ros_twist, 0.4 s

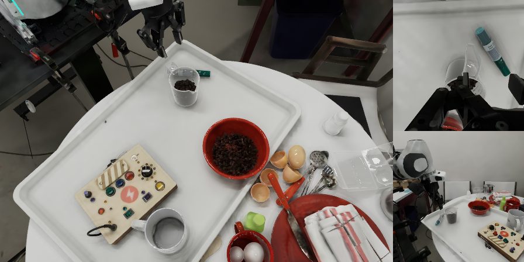R 391 120 139, 18 5 -98, 0 100 5, 52. Camera 782 -222 659, -31 34 -89, 75 66 -1

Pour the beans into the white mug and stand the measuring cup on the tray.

twist: {linear: {x: -0.003, y: -0.005, z: -0.004}, angular: {x: -0.02, y: -0.02, z: -0.01}}
gripper: {position: 0.052}
